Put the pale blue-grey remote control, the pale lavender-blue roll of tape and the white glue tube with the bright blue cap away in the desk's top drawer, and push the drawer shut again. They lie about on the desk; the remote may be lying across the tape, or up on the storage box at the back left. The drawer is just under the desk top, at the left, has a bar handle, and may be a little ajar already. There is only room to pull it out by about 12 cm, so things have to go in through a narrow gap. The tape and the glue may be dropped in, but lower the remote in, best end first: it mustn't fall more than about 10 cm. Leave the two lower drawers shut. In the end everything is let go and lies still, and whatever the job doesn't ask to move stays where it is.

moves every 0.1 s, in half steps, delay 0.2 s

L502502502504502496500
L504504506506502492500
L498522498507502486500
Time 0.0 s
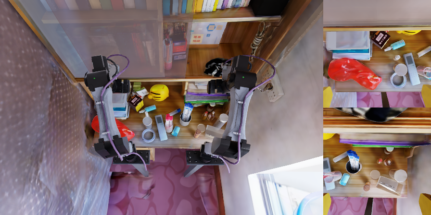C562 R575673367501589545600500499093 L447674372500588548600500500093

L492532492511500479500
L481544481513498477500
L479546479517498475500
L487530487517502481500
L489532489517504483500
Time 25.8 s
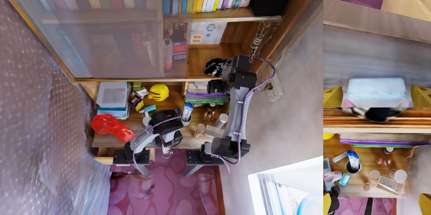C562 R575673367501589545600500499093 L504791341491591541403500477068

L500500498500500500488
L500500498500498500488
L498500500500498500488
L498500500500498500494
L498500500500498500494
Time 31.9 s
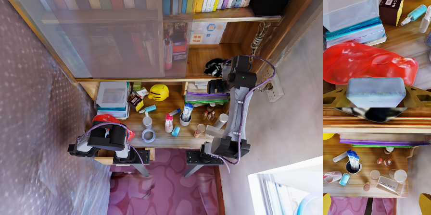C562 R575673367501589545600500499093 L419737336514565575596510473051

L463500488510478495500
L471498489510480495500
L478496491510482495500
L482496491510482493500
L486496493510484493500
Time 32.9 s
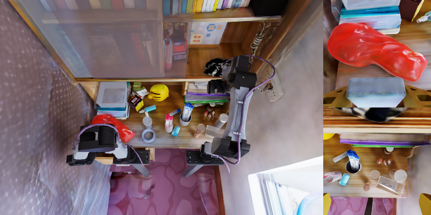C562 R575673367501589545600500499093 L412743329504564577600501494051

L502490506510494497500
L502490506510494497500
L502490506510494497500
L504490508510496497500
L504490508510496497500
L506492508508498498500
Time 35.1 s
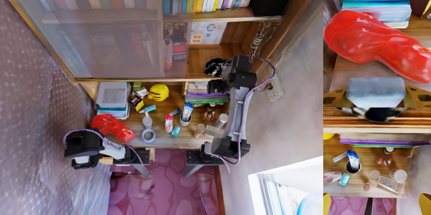C562 R575673367501589545600500499093 L410756328500561580600501499051

L469584476467502512500
L469586476463502512500
L467592474460500510500
L467584474462500510500
L466590472460500510500
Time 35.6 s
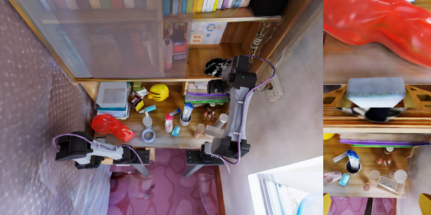C562 R575673367501589545600500499093 L409771326500570571600500500051

L458594470458500510500
L458578472465500512500
L459574478467500514500
L459568484471498516500
L461566488473500513500
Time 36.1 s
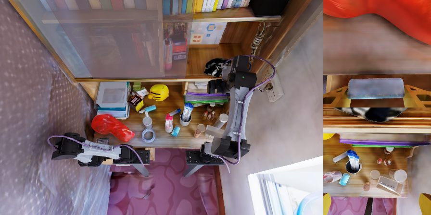C562 R575673367501589545600500499093 L409787324502580559600497500051

L467560488479500511500
L471550485483500511500
L475546485484500509500
L481540487486500509500
L481536489486502507500
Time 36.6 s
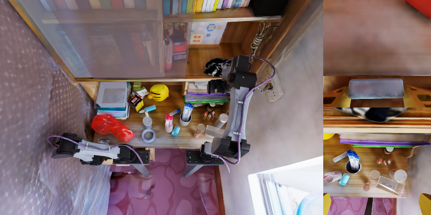C562 R575673367501589545600500499093 L408795325502584555600497500051

L483532489486502507500
L483532489488502507500
L487532489488502507500
L487530489488502507500
L485524489488502507500
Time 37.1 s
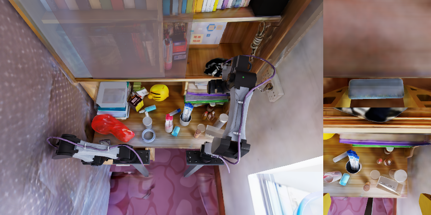C562 R575673367501589545600500499093 L409799324503584554600496501051

L481518489488502509500
L481516489488504509500
L484516491488504509500
L484516491488504509500
L485514491490502509500
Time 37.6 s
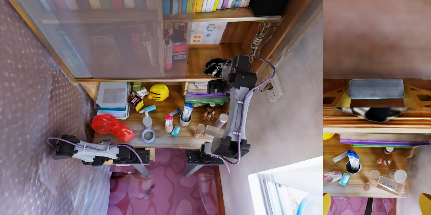C562 R575673367501589545600500499093 L409801324503584553600495501051

L490510493492502506500
L492506492494500504500
L496502496
hold
hold
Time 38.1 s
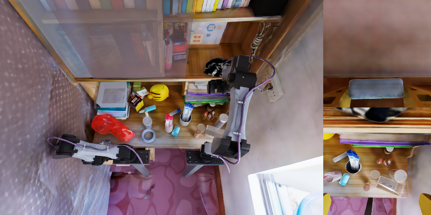C562 R575673367501589545600500499093 L407803323501587550600499500051

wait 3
L496500498
L496500498
hold
L498500498500500500514
L498502498500500500512
L502500500502500498506
L504498504
L506496506
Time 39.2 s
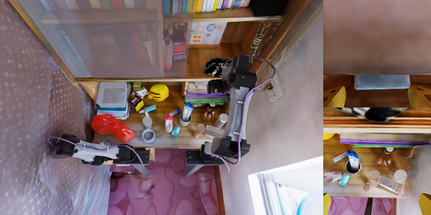C562 R575673367501589545600500499093 L406803323500588548600500500063

L508496508504502496500
L520488503505502490500
L532480496505500484500
L535454482503500482500
L530428470503500484500
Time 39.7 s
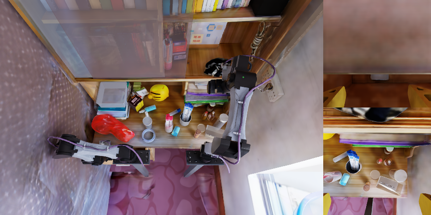C562 R575673367501589545600500499093 L407803322501588548600499500063

L523408481503514490500
L534404500503528488500
L562402537503540484500
L583398564503544482500
L600400581501542480500
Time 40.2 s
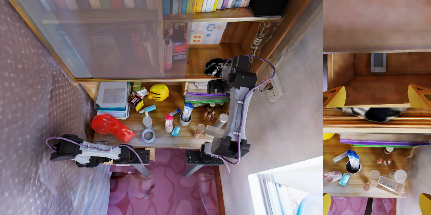C562 R575673367501589545600500499093 L406790319505588548600497495063

L604404583501536478500
L604412583499528478500
L598418583499522478500
L594432575499514480500
L586446566497508480500
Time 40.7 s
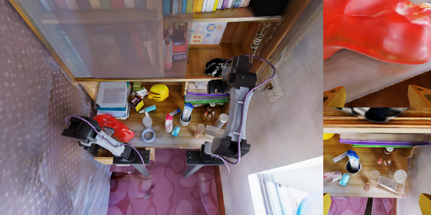C562 R575673367501589545600500499093 L420773337522587543593495463063

L579456558497506482500
L556470535497500484500
L554472537497500486500
L554472545499502488500
L563468561499508490500
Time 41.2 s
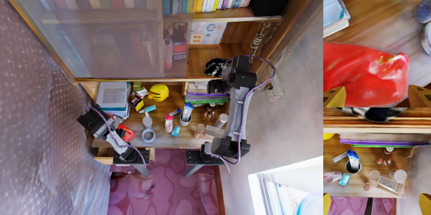C562 R575673367501589545600500499093 L433765350532587538587490451063

L545470550502504492500
L539470554504500494500
L543470560504502494500
L556468571504508496500
L539470562506504496500
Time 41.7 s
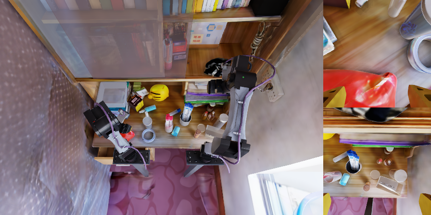C562 R575673367501589545600500499093 L444763357538587533582485445063

L537474560506500496500
L545478560504502496500
L560480571504506496500
L545484562506504498500
L543490556502502498500
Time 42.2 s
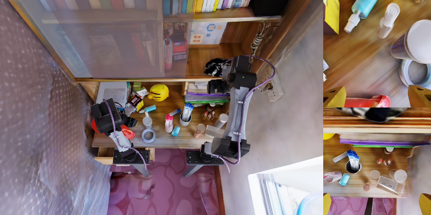C562 R575673367501589545600500499093 L455760367542586528577483438063

L547494558502502498500
L560492569504506498500
L545492558504504500500
L545496556504502500500
L551500557504504500500
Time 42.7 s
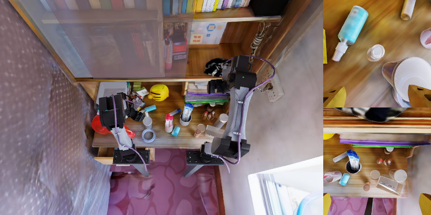C562 R575673367501589545600500499093 L468759375547585523571479432063

L563504563504506500500
L553500553506504502500
L553502549506504502500
L557508549504504502500
L569514554502506500500
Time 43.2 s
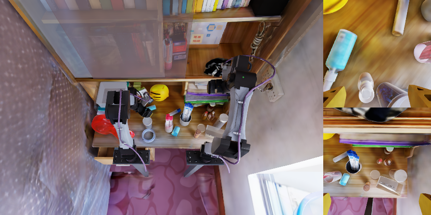C562 R575673367501589545600500499093 L480760381549585517565477428063

L555510547
L556512541504504500500
L560516537504504502500
L574524540502508502500
L560516535504506502500
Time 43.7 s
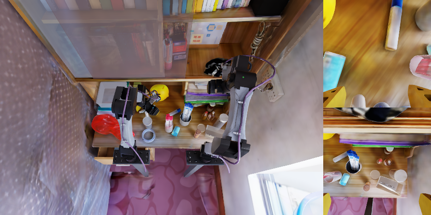C562 R575673367501589545600500499093 L492764386550586511560475424063

L558520531502506500500
L559526527500506502500
L567534527498508502500
L557528517498506502500
L546526508498506502500
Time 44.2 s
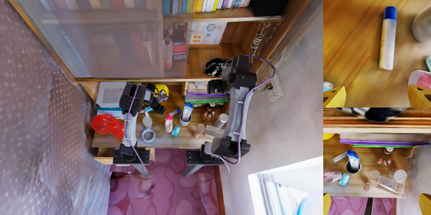C562 R575673367501589545600500499093 L505769389550586505555473421063

L532524508500504502500
L529526511500504504500
L526524509500504504500
L526520509500504502500
L522516509500504502500
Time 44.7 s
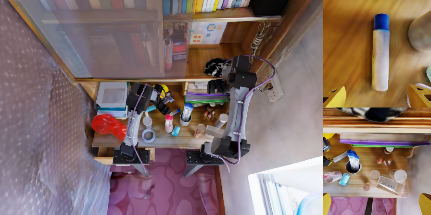C562 R575673367501589545600500499093 L513775389550587500550472418063

L516516507
L514514505500502502500
L514516503
L516516505500502502500
L512512507
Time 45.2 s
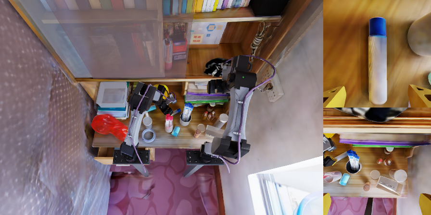C562 R575673367501589545600500499093 L517778389549587498547471417063

L509506510
L505502510
L504502508
L504502508
L504502508
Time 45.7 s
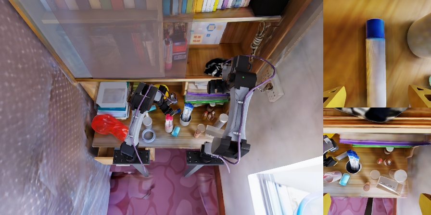C562 R575673367501589545600500499093 L518779389549587497546471416063

L502502506
L500504502
hold
hold
hold
hold
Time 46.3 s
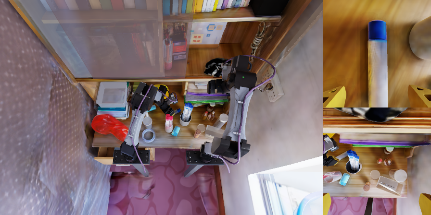C562 R575673367501589545600500499093 L519780389548587497547472416063

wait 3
L512512501500500500495
L520524501502500502495
L524530499502500502495
L520530497502500502495
L516522507506500500495
L515514515508498498495
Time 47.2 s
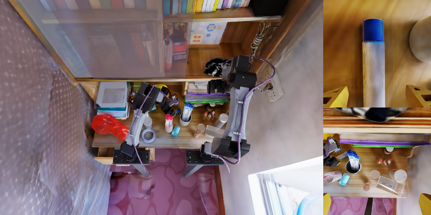C562 R575673367501589545600500499093 L521784387547588495547471416057

L515510517508498498495
L517510515508498498495
L517512513508498498495
L515512511508498498500
L509508512506500498500
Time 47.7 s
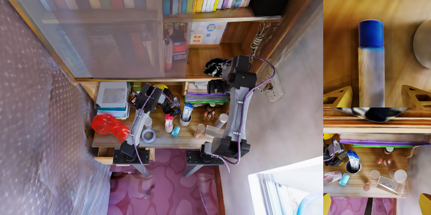C562 R575673367501589545600500499093 L523787387546589496547472416048

L507502512506500498500
L505498514506500498500
L503498512506500498500
L503498512506500498500
L503498510
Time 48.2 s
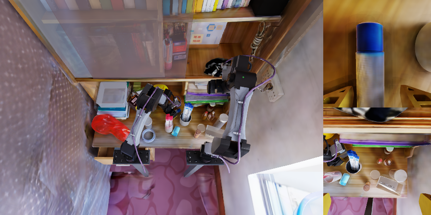C562 R575673367501589545600500499093 L524789387546589496547472416046

L503498510
L502500506
hold
hold
hold
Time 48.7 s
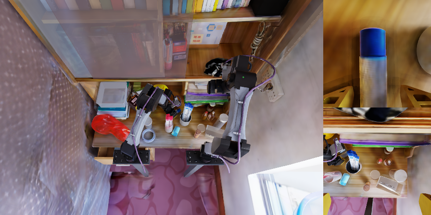C562 R575673367501589545600500499093 L525788389547588498547474416046

hold
L498502496
L498502496
L498502496
L498502496
L498502496
L498502498
L498502496
L498502496
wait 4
L498502496
L498502496498500500494
L498502498498500500494
L498500498498500500488
L500500496498500500488
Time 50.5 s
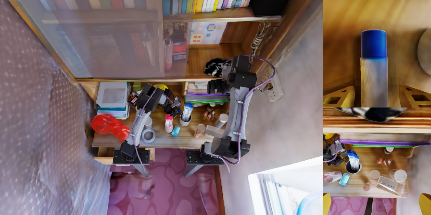C562 R575673367501589545600500499093 L525788389547588499547474415042

L500500498500500500488
L500500498500500500488
L500500498500500500488
L500500498500500500494
L500500498500500500494
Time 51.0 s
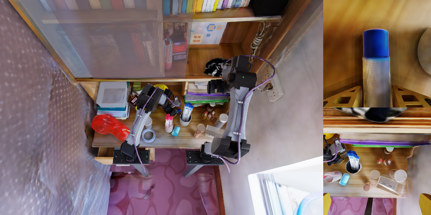C562 R575673367501589545600500499093 L525789389547588499547474415027

L500490494496500500494
L499482488494500498504
L486460501500504494500
L473436517507506490500
L446406511511510489500
L425376512517510489500
